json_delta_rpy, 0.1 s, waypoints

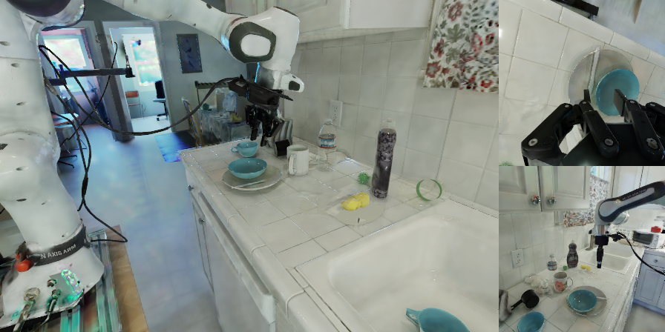R 558 -39 194, -11 26 -96, -23 93 28, 39. Camera 142 -684 429, 47 80 -39, 85 -53 -6

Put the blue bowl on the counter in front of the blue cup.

{"arm": {"position": {"x": 31.7, "y": 8.6, "z": -19.0}, "rotation": {"roll": 5.6, "pitch": 0.2, "yaw": 0.5}}}
